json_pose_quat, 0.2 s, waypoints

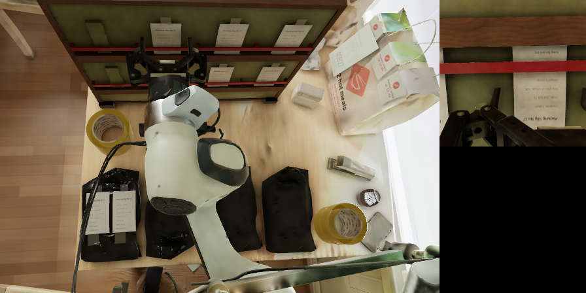R 830 -24 340, 95 22 -20, -22 97 1, 88. Camera 469 -108 899, 28 -9 -96, 14 -98 13
{"arm": {"position": [0.830, -0.024, 0.340], "rotation": [0.627, -0.082, 0.771, 0.076], "gripper": 0.088}}

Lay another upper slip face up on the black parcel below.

{"arm": {"position": [0.829, -0.024, 0.340], "rotation": [0.625, -0.089, 0.773, 0.070], "gripper": 0.084}}
